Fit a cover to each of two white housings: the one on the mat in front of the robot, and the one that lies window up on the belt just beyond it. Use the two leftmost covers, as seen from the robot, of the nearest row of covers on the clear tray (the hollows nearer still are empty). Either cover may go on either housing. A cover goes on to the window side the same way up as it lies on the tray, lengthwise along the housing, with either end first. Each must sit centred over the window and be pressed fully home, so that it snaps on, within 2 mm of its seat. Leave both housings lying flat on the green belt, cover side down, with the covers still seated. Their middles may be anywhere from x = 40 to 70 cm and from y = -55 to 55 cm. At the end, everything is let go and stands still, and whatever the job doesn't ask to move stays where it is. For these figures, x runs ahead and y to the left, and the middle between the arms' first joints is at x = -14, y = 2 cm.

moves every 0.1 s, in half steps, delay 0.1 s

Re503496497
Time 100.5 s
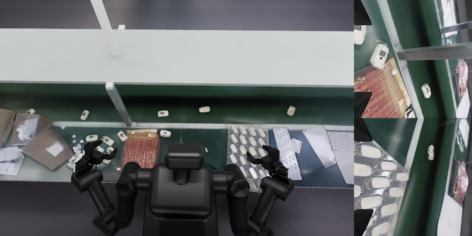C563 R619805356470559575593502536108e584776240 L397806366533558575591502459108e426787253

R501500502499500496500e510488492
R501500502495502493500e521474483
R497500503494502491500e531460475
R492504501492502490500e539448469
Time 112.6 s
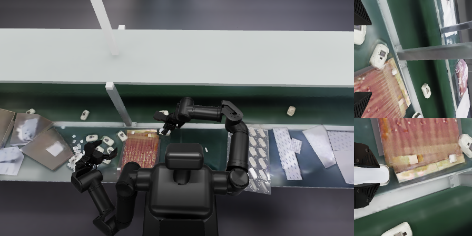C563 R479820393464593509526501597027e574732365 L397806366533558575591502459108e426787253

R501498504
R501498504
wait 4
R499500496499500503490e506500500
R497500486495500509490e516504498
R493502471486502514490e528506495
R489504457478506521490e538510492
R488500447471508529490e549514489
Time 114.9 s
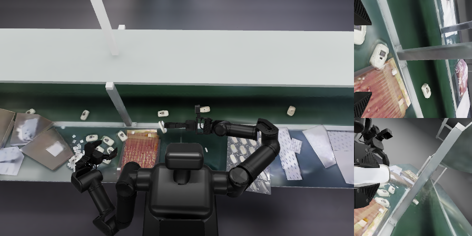C563 R487779389401504513510583554027e620739341 L397806366533558575591502459108e426787253

R578460544493532526490e537500453
R568470536495526521490e529500460
R553480526498518516490e521500472
R533492513497510508490e512500482
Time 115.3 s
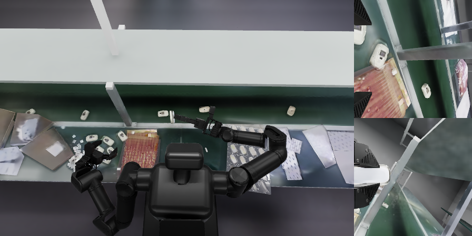C563 R500771397406488531506586551027e626739333 L397806366533558575591502459108e426787253

R512500504497504503490e505500491
hold
hold
hold
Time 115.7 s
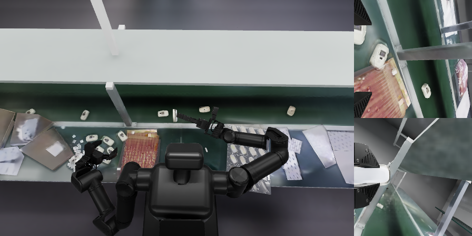C563 R502771398407488533506587549027e627739331 L397806366533558575591502459108e426787254

hold
L506498504501500497500e499500503
L520496518504504494500e497504508
L540490536509508486500e493508516
L562484553513510478500e492512523
L580478565515512473500e490514530
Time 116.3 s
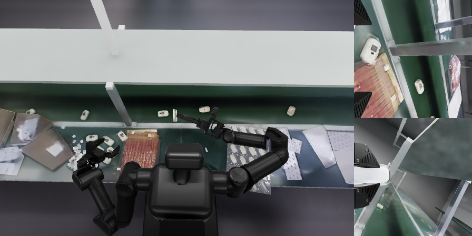C563 R502771398407487533506587549027e627739331 L405804372541550577589496455108e425788256

L597470571516516466500e488516535
L610462572516518459500e486516542
L620456571515520455500e486516546
L630452567512522454500e485516549
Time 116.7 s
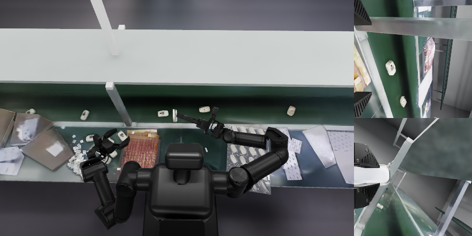C563 R502771398407487533506587549027e627739331 L426795387561526575579478443108e423791264

L633448559507522452500e484514552
L635446548502524450500e485514553
L631446538496526452500e485512555
L628450531490526454500e484510558
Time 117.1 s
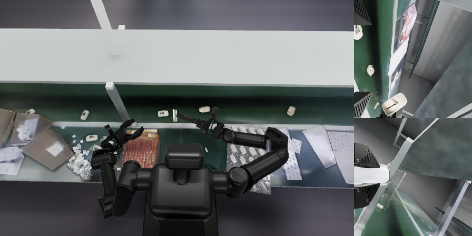C563 R502771398407487533506587549027e627739331 L453784397577499564557454432108e419793274

L624454520487528456500e485506555
L618462511484528459500e486504553
L607470505479526463500e488502550
L601476499477526468500e488500546
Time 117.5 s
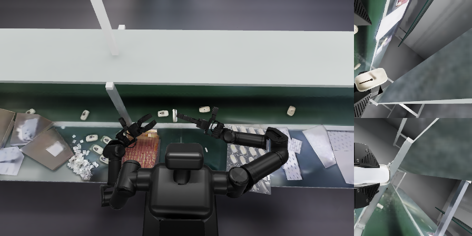C563 R502771398407487533506587549027e627739331 L476774400584480551526433430108e417794284

L590484494475526475500e487498544
L580490490477524479500e488496539
L569496490478520483500e490496534
L558502490480518487500e492496529
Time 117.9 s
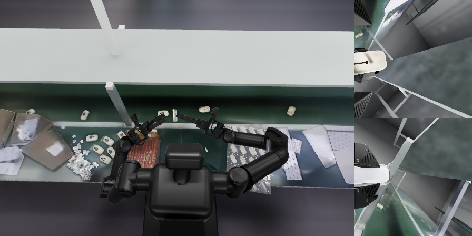C563 R502771398407487533506587549027e627739331 L493772398588474540503419441108e414794292

L544502491483516490500e494496524
L531502492487512494500e496498517
L519502494493506498500e497498510
L507502497e497498503
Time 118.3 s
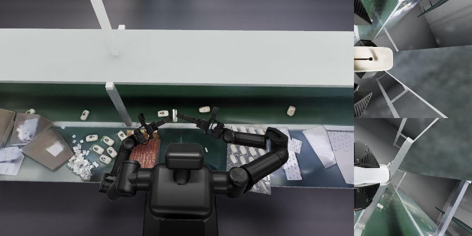C563 R502771398407487533506587549027e627739331 L499772396589473536494414449108e414794296

hold
hold
hold
hold
L496498501500500500462
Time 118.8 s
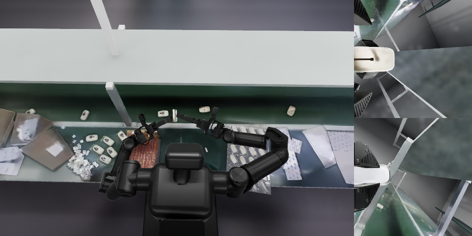C563 R502771398407487533506587549027e627739331 L500772396589473536494414449108e413793296

L494496502500500500462
L493498503500500500466
L491498504500500500481
L493498503500500500460
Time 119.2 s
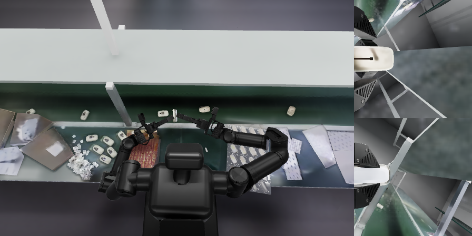C563 R502771398407487533506587549027e627739331 L499772397589473536494414449070e413793296

L496498501500500500460
L498500501500500500460
L498500501500498500460
L500500500500500500460
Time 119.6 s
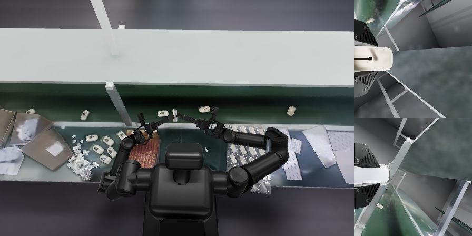C563 R502771398407487533506587549027e627739331 L498771397589473536494414449044e412793296

L498500501500500500460
L500500500500500500460
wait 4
R500500500500500500540
R500500500500500500540
R500500500500500500540
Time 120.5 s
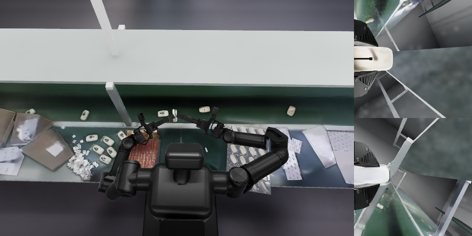C563 R502771398407487533506587549048e627739331 L498771397589473536494414449044e412793296

R500500500500500500537
R500500500500500500523
R500500500500500500514
R500500500500500500505
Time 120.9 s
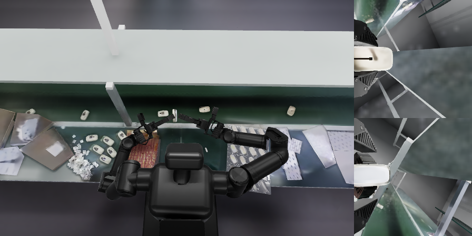C563 R502771398407487533506587549084e627739331 L498771397589473536494414449044e412793296

hold
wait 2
R503502497501500497500e503498497
R510508487500498494500e509494486
R522520474499496486500e521488470
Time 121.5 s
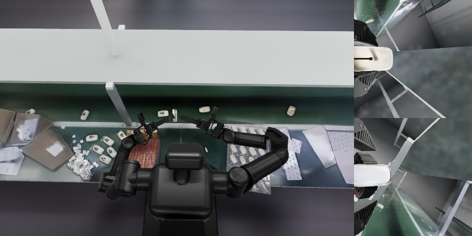C563 R502772396406489532507587549085e628738329 L498771397589473536494414449044e412793296

R535530464498494479500e530482456
R546536454500492474500e535478443
R559548442500492468500e538474429
R572560433500494461500e538470416
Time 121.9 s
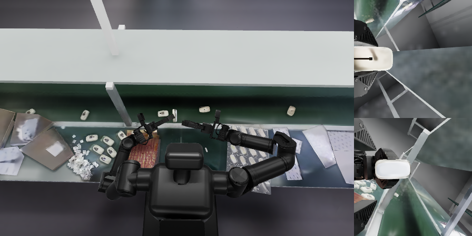C563 R511781386404508526520585549085e634734319 L498771397589473536494414449044e412793296

R587572427498494456500e535470404
R602582421497496449500e531472393
R617588419498498447500e523474383
R631594414497500443500e513476381
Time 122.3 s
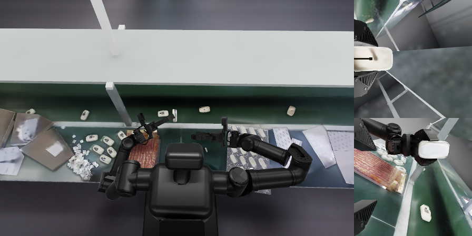C563 R531799369412542522547573549085e640729299 L498771397589473536494414449044e412793296

R643594415495502439500e503482376
R651584419495506439500e492486376
R657576418496508441500e483490380
R661566417496510441500e473492384
